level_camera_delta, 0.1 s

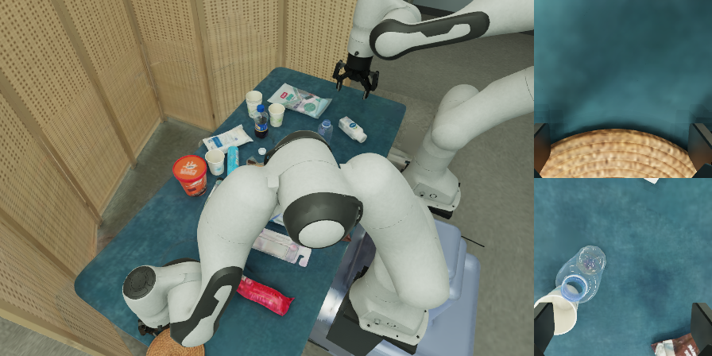R 291 685 934, 1 100 0, 85 -1 -52, 85. L -265 985 258, -1 100 0, 96 1 29, 85. Camera 997, 0 78 63, 100 0 0

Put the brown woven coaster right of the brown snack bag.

L504503498501502498500
